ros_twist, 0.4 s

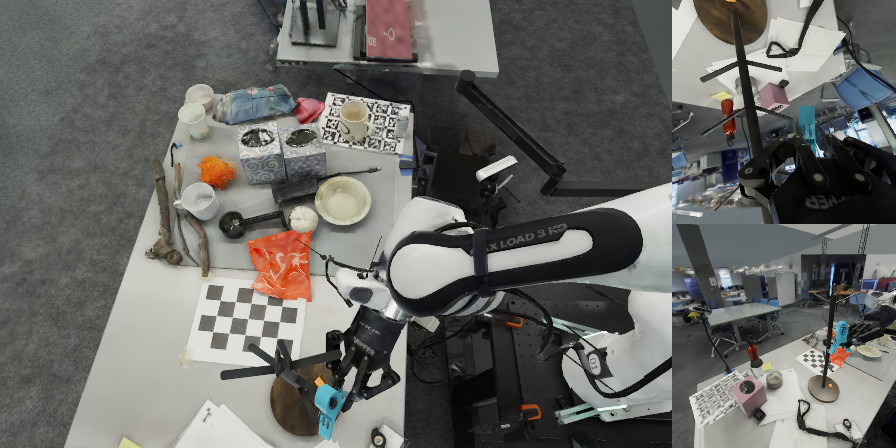R 561 94 351, 37 72 -58, -77 59 24, 23. Camera 571 160 1085, 1 -46 -89, -100 -4 1

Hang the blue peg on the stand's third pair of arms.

twist: {linear: {x: 0.000, y: 0.000, z: 0.000}, angular: {x: 0.00, y: 0.00, z: 0.00}}
gripper: {position: 0.000}
